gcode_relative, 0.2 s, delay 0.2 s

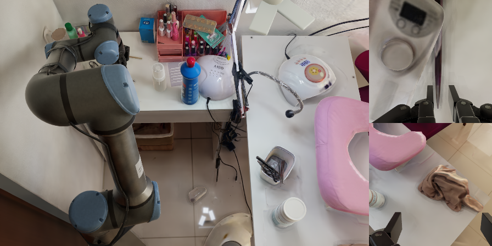R 379 -368 418, 47 -2 -88, -2 -100 1, 88. L 426 697 45, 2 -12 -99, 94 34 -2, 19. Camera 67 -23 1240, 29 30 -91, 72 -70 0

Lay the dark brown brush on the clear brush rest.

T2 G91 G1 X0.2 Y-0.9 Z-4.8 A0.0 B0.0 C0.0 S16.7
